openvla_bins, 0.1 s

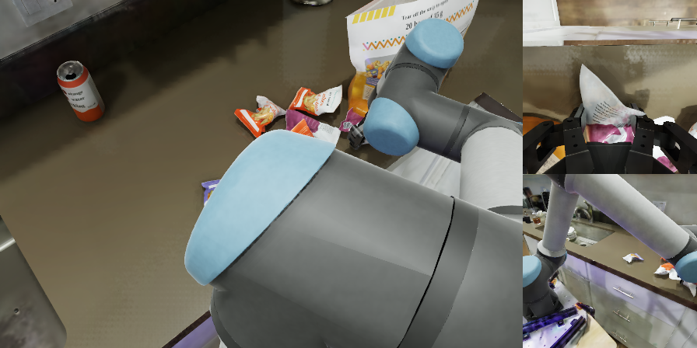R 209 -77 892, -12 37 92, -79 53 -32, 48. Camera 746, -1 -52 -85

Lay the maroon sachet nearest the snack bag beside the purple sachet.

128 128 126 128 128 128 25
